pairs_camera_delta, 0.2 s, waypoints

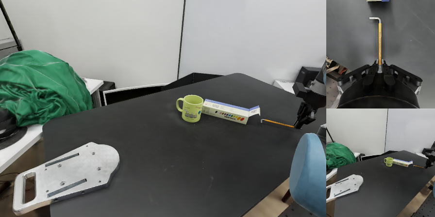R 565 65 740, -10 82 56, 41 -48 77, 7. Camera 475, 4 -84 -54

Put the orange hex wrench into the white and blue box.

position x=-11 y=-2 z=+5 rotation rx=+0.0 ry=+0.1 rz=-0.1 grip=-7
